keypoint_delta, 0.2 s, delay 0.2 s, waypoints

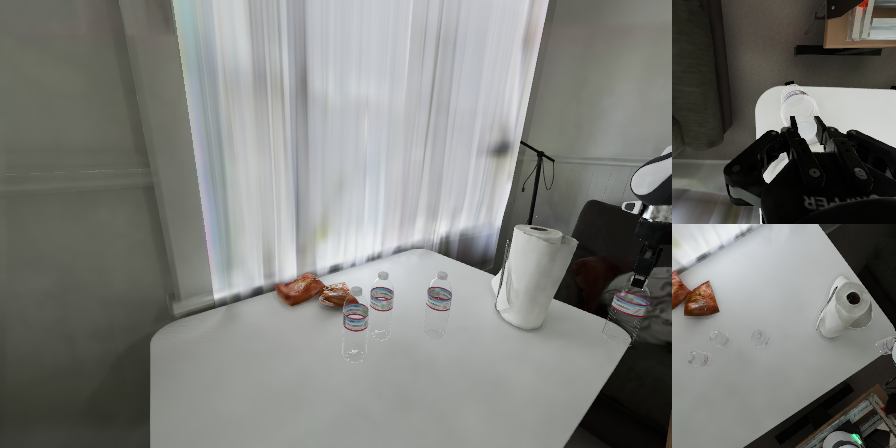R 799 345 631, 0 100 0, -81 0 -58, 29. Camera 533, 0 30 96, 100 -1 0

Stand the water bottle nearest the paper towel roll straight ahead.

R500499498475500485522500518
